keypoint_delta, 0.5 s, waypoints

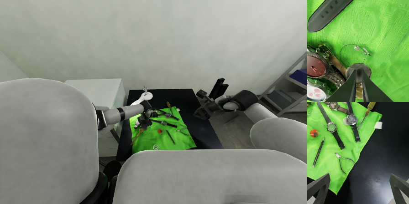R 281 468 384, -34 86 38, 74 -1 68, 89. L -63 663 386, -1 100 -1, 58 0 -81, 8. Base. Camera 678, 0 71 70, 100 0 0

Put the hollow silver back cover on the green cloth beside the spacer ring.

R500500500 L502504495499499503504499495 B500500500
